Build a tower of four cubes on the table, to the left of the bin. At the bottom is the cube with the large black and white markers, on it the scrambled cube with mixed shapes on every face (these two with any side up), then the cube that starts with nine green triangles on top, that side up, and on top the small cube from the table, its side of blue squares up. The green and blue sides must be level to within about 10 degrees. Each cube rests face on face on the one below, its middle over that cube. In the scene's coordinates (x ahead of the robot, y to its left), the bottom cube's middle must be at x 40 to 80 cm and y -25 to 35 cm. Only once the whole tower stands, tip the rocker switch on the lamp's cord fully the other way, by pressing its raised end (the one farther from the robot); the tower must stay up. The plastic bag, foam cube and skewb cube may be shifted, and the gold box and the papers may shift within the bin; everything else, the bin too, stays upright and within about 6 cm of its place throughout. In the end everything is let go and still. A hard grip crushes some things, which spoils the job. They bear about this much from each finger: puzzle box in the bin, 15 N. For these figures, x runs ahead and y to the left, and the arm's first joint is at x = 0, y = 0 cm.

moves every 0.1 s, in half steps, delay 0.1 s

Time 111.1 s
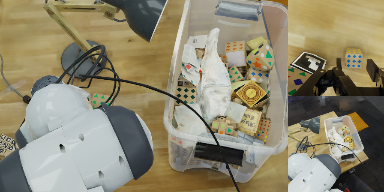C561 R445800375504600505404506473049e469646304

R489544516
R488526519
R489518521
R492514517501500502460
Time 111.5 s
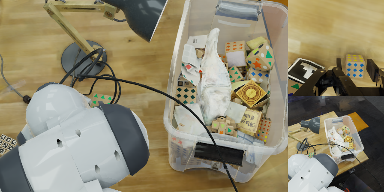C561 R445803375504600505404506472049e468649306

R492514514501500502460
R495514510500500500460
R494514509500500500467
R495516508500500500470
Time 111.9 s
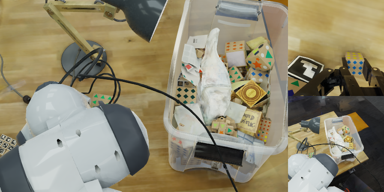C561 R444803375504600505404505472030e468649306

R495516508500500500470
R495516508500500500470
R495514508
R497498499
R503484489
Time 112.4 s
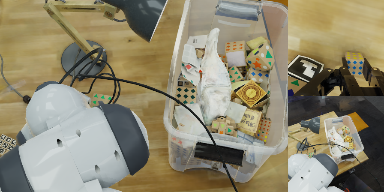C561 R444803376504600505404505472030e469648305

R502442485
R502400480
R501350468498508501490
R502312454497516499490
R504292439497524499490e560374354
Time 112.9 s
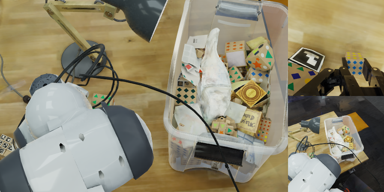C561 R443794377504600506404505473030e471644301

R507288427497530499490
R516294431499536498490
R526304439498540501490
R552328482498540501490
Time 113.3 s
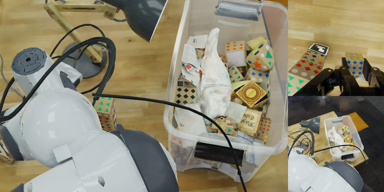C561 R442764373505600505401505487030e478629284

R577350521500540500490
R597402576499538498490
R605444618499536498490
R592514621499530498490
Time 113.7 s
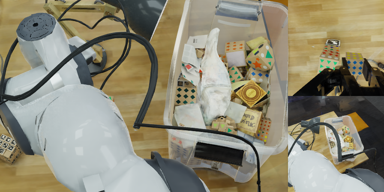C561 R454741380505600505400504507030e486625277

R573574610496526498490
R538602561493516500490
R511606526496508500490
R497568507
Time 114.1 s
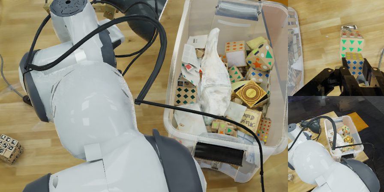C561 R465753392508600503402507517030e483629286

R490528499
R488496496500502507490
R488484496500502507490
R488482496500502507490
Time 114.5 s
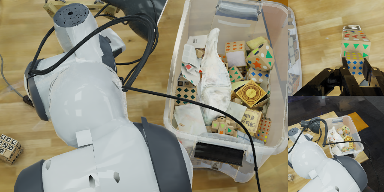C561 R466758392509600503402508517030e481632290

R489484493500502507490
R490486492
R495488492
R498492489
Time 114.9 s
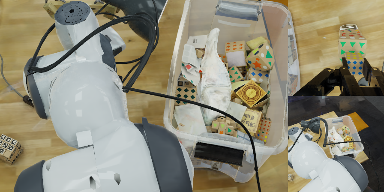C561 R464757393506600503402505518030e481631290

R501498490
R503502489
R504504491
R503502493
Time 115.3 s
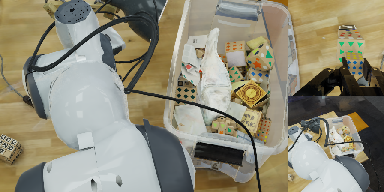C561 R464756392505600503402505518030e481631289

R502500496
hold
hold
hold
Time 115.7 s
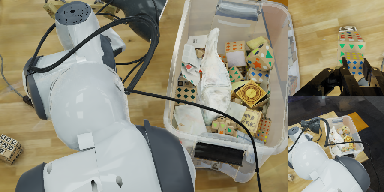C561 R464756391505600503402505518030e482631289

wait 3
R500508500
R498516501501498502490
R499522498
R499526498504498502490
R499526503
R499524506
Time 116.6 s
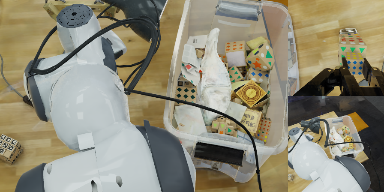C561 R464758390505600502402504518030e482631289

R497520507
R495516508
R496512509
R495512510
